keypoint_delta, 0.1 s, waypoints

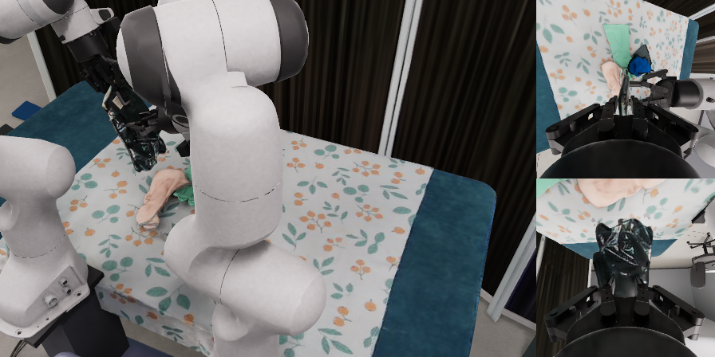R -307 699 972, -80 42 43, -48 -1 -88, 38. L -351 646 997, 38 90 -20, 80 -43 -42, 27. Camera 938, 0 67 74, 100 1 0

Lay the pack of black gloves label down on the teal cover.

R500500500482501466519502534 L500500501503500497496503501
